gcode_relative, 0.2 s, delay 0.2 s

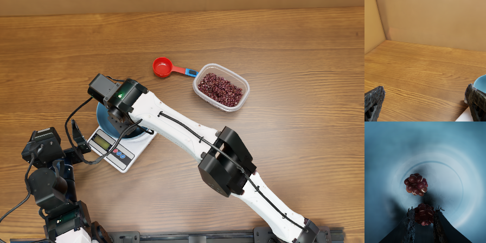R 333 177 70, 16 13 -98, 64 -77 0, 17. L 275 344 180, 95 27 -17, 27 -96 0, 90. Camera 31 28 897, 34 0 -94, -3 -100 -1

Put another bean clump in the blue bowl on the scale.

T1 G91 G1 X-1.0 Y-1.0 Z-1.4 A-0.1 B0.1 C0.1 S14.1
